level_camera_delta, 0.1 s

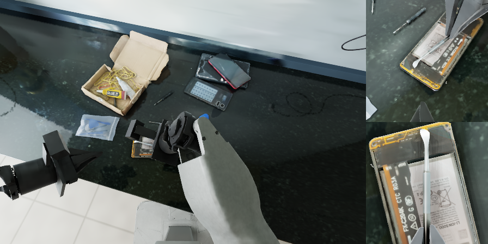R -68 491 122, -41 91 11, 24 0 97, 5. L -208 415 82, 65 61 44, 57 -1 -82, 0. Camera 524, 0 93 38, 100 0 0

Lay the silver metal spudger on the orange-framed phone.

R499510500499500500495 L500500500
